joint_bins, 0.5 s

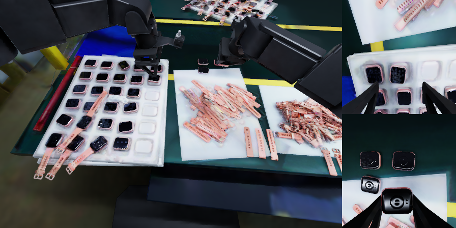R joints -57 29 63 -77 -70 -43 66, 687 -181 60, 33 13 -94, -3 -99 -14, 42. L joints 80 -23 -92 69 70 -50 -65, 611 76 106, 0 -16 -99, -99 13 -3, 64. Torso joints 140. Base. Camera 219 26 464, 51 0 -86, 0 -100 0

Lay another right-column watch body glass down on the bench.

128 122 140 135 141 120 125 81 128 137 120 122 127 129 117 167 128 128 128 128
